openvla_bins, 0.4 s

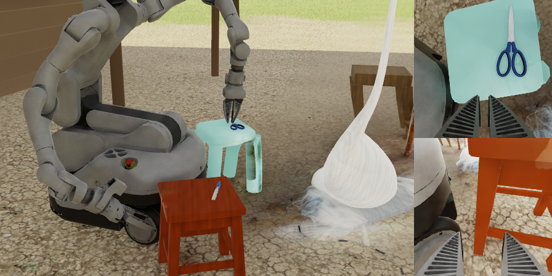R -223 305 1699, 73 45 52, 42 31 -86, 75. L 107 -83 2166, -11 91 41, 96 -2 28, 15. Camera 1060, 0 -94 -34

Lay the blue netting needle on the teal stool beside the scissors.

128 128 128 128 128 128 160 118 164 30 87 101 119 33
